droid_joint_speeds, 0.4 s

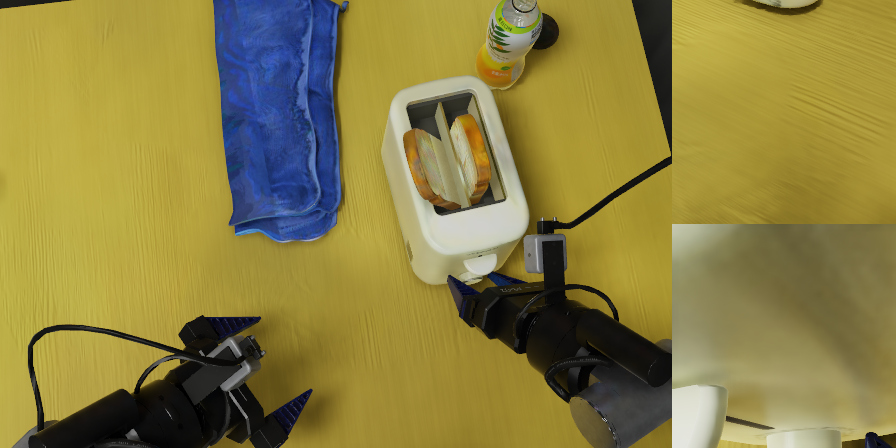R joints 9 -31 15 -121 -31 46 -65, 355 -168 62, 67 35 -66, 6 -90 -42, 60. L joints -1 59 -35 -123 63 25 121, 286 81 100, 39 -73 -56, -88 -47 0, 103. Camera 161 33 1082, 27 -4 -96, -14 -99 0

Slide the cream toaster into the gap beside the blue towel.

[-0.24, 0.14, 0.00, 0.18, 0.10, 0.08, 0.06, 0.42, 0.00, 0.00, 0.00, 0.00, 0.00, 0.00, 0.00, 0.00]
